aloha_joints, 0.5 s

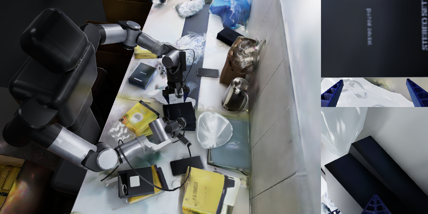R joints -59 -14 48 -57 -66 43 -13, 477 123 87, 32 59 -75, -57 -51 -64, 0. L joints -35 57 -30 -83 77 67 142, 429 264 93, 18 -37 -91, -94 -34 -5, 88. Camera 491 -474 1159, -11 54 -84, 98 21 0
[-0.620, 0.995, -0.526, -1.446, 1.345, 1.167, 2.485, 0.85, -1.028, -0.240, 0.845, -0.996, -1.146, 0.748, -0.219, 0.00]

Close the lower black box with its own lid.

[-0.650, 1.001, -0.578, -1.442, 1.360, 1.138, 2.466, 0.87, -1.059, -0.244, 0.918, -0.978, -1.191, 0.704, -0.192, 0.00]
